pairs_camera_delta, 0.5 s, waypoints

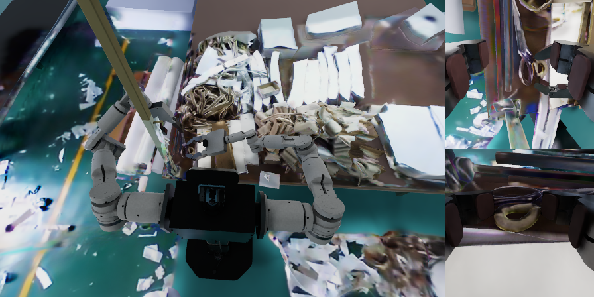R -227 12 1541, -86 22 46, 2 -89 46, 57. L -311 -109 1474, 26 41 87, 96 -7 -26, 101. Camera 1393, 0 -47 -88

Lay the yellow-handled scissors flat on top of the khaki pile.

R: position x=+1 y=-6 z=-9 rotation rx=-0.3 ry=-0.1 rz=+0.2 grip=-1 | L: position x=+8 y=-1 z=-1 rotation rx=+0.3 ry=+0.8 rz=+0.0 grip=-1
